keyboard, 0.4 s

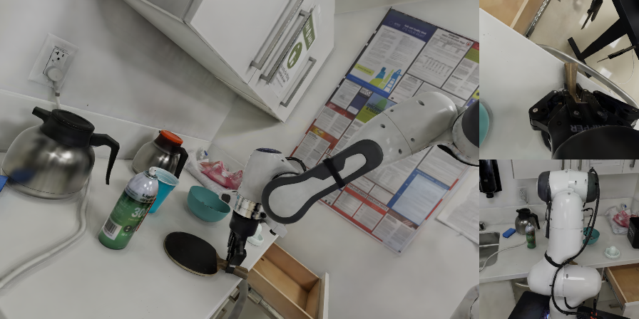R 198 370 662, 26 97 5, 15 1 -99, 26. Camera 387, 9 15 98, 85 -53 0

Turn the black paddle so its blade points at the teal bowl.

> a1 r20 s1 x26
